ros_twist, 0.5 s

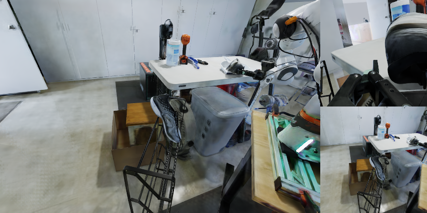R 316 -487 54, 96 27 6, 28 -95 -16, 55. Camera 339 676 370, 40 -73 -55, -86 -50 4

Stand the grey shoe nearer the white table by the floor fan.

twist: {linear: {x: -0.001, y: 0.000, z: 0.001}, angular: {x: 0.00, y: 0.01, z: 0.00}}
gripper: {position: 0.000}
